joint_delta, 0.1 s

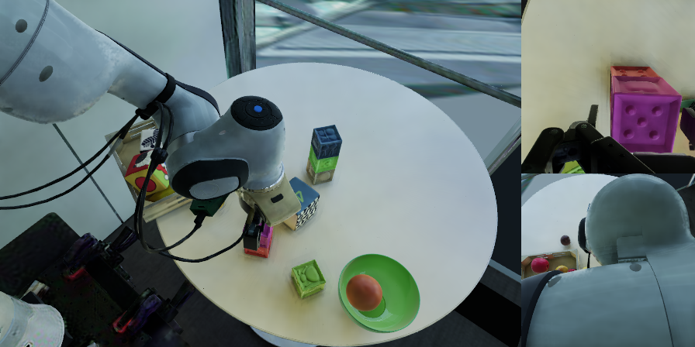R joints -6 12 -20 -137 10 148 33, 453 -224 92, 0 0 -100, 90 43 0, 78. Camera 191 -442 758, 46 37 -81, 63 -77 0

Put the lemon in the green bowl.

R501488497502489487509499
